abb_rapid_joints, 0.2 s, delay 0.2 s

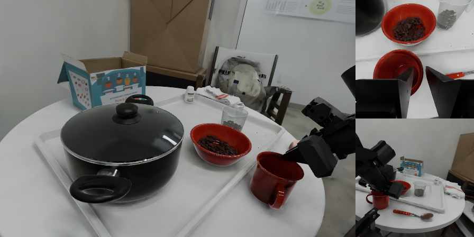R joints -23 88 11 26 -14 -14, 263 -63 88, 65 0 -76, -5 -100 -4, 22. Camera 217 367 318, 60 -67 -45, -70 -70 11
MoveAbsJ [-22.5,88.2,10.6,25.7,-14.2,-14.0], vmax, fine, tool0;
g_MoveTo 21.6;

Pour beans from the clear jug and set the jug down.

MoveAbsJ [-16.9,80.3,22.2,6.5,-5.2,-4.7], vmax, fine, tool0;
g_MoveTo 25.8;
